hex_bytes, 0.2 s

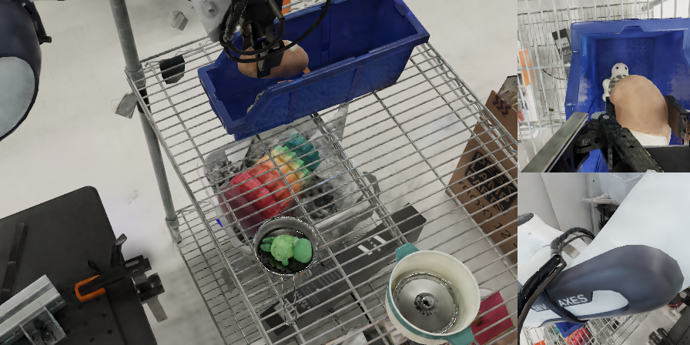R -4 770 691, -2 100 -1, -40 0 92, 51. Camera 904, 0 85 53, 100 0 0

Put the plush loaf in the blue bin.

7F87FA864800800800DD8
